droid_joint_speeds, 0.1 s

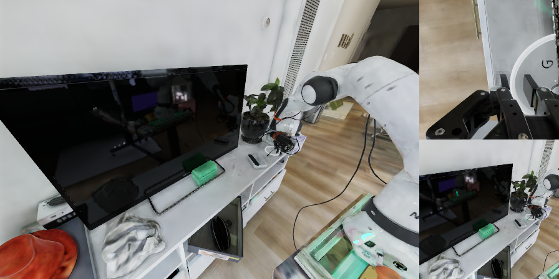R joints -8 60 -23 -94 38 147 33, 559 -311 22, 0 2 -100, 100 10 0, 24. Camera 49 577 684, 74 -40 -54, -47 -88 2

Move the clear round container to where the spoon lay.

[0.00, 0.00, 0.00, -0.01, 0.00, 0.03, 0.00, 0.72]
